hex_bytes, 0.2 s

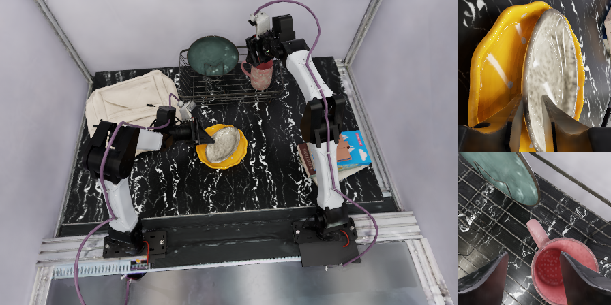R 76 741 817, -56 51 66, 76 -1 65, 54. L -93 897 542, 82 45 36, 57 -75 -34, 20. Camera 932, -2 88 48, 100 2 0

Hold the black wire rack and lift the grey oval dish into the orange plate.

80280280380080080062F84A8027BD80B809801C6A
